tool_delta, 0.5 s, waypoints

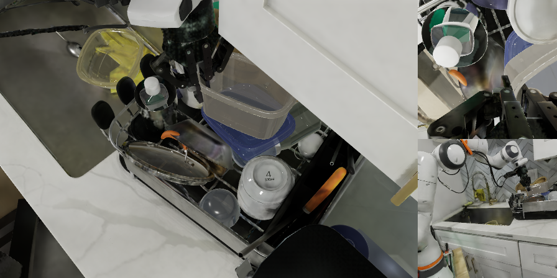R -10 594 386, 14 95 -29, 90 0 44, 11. Camera 780, 0 89 46, 100 0 0

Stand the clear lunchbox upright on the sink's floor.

R498465431487516494489
